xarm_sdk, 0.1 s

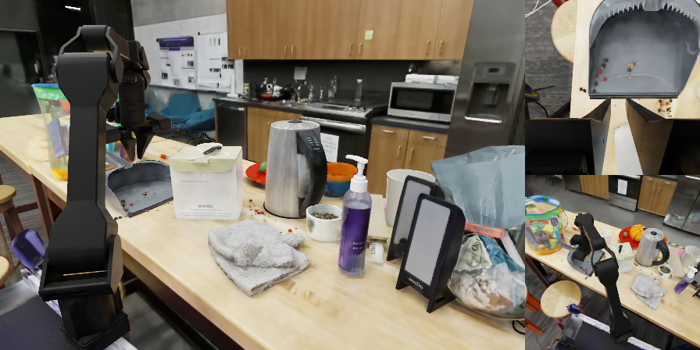R 309 318 141, 3 16 -99, 100 -2 2, 17. Camera -163 -399 362, 78 54 -33, 57 -82 -1
arm.set_servo_cartesian([309.3, 317.9, 141.3, 178.6, -9.4, 89.0])
arm.set_gripper_position(169)

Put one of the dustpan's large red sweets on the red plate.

arm.set_servo_cartesian([298.1, 330.2, 92.0, 175.4, -3.4, 89.4])
